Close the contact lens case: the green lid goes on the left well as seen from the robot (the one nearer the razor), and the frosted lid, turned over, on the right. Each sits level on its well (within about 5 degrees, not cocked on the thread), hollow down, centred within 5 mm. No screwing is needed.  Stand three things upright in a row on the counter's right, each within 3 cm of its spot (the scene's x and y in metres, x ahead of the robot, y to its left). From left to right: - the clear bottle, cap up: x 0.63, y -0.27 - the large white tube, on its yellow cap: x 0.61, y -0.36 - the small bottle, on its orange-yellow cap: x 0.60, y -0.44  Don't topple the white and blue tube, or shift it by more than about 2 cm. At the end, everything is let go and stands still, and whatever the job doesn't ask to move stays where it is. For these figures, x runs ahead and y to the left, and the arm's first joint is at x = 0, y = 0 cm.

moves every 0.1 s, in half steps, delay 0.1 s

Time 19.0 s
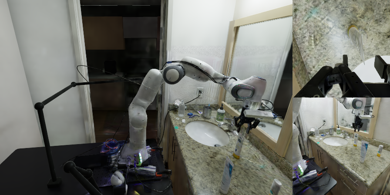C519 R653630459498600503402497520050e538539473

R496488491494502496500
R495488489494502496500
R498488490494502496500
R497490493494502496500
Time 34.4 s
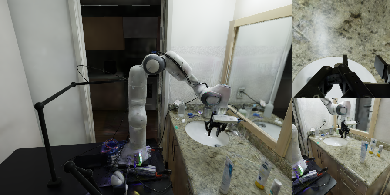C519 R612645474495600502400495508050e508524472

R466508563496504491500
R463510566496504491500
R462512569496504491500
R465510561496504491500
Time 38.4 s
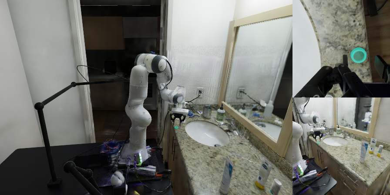C519 R569668550497600499402497522050e507525488

R510498513502500495500
R508500508
R505500502
hold
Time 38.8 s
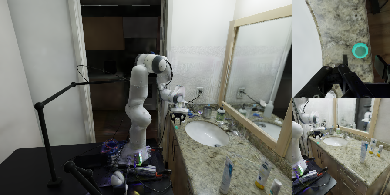C519 R570668552499600500402499522050e507526489

hold
hold
hold
hold
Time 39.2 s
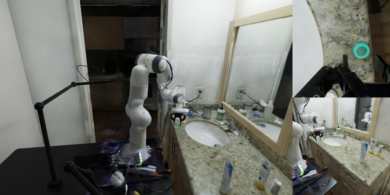C519 R570667551499600500402499522050e507526489

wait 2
R497514499
R495524498
R492532497
R491534495
R491530495
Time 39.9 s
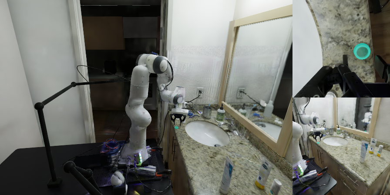C519 R570671552499600500402499522050e509526489

R493522494
R492518492
R489516490
R489514490
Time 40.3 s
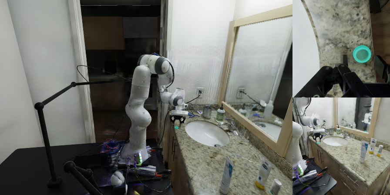C519 R570673552499600500402499522050e511527491

R489514490
R492512491
R494510492
R494506492
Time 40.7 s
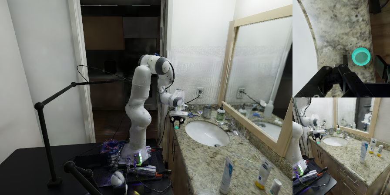C519 R569675552499600500402499522050e512528491

R494504492
R496502491
R496502491
R497502493
R498500495
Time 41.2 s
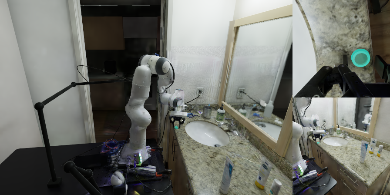C519 R568676551499600500402499522050e512528491

R498498496
hold
hold
R497496499500500500460
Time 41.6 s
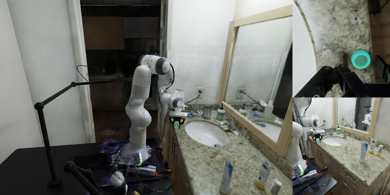C519 R568676551499600500402499522050e512528491

R497496499500500500460
R497496499500498500460
R495498498500498500463
R497500499500500500470
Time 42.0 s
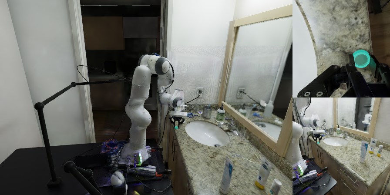C519 R568675551500600500402500522030e512528491

R499500498500500500470
R500484500500500500470
R501470502
R510456513
R517448523
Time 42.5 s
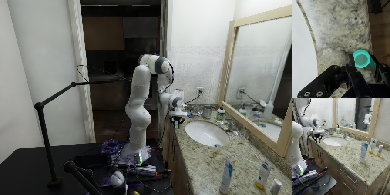C519 R569673551501600500402501522030e510527490

R524448540
R533450555
R538460566499500507490
R543470573499502507490
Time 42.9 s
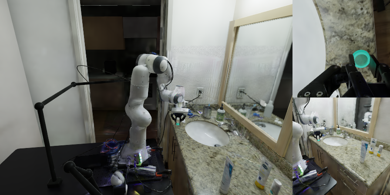C519 R573666555503600500402503521030e509527490

R545482578499502507490
R549494581499502507490
R552504580499500507490
R556510578497500508490
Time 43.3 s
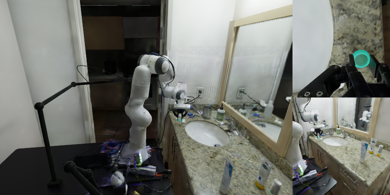C519 R579662565503600501402502521030e513528492

R543512560496500506490
R542516556496502506490
R539516550496502506490
R539514549496502506490
